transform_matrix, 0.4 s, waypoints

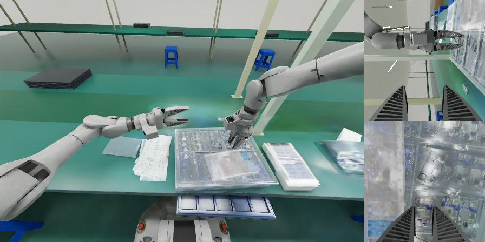R 460 -264 86, 0 0 -100, 98 20 0, 34. L 515 -1 244, 28 -96 0, 0 0 -100, 71. Base. Camera 52 25 651, 72 -1 -70, 0 -100 2
right matrix: -0.202 0.979 -0.001 0.460 0.979 0.202 0.002 -0.264 0.003 0.000 -1.000 0.086; gripper: 0.034
left matrix: -0.961 0.001 0.277 0.515 -0.277 -0.001 -0.961 -0.001 -0.001 -1.000 0.001 0.244; gripper: 0.071
base: 0.000 0.000 0.000

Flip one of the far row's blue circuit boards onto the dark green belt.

right matrix: -0.207 0.978 0.004 0.461 0.978 0.207 0.007 -0.262 0.006 0.005 -1.000 0.102; gripper: 0.024
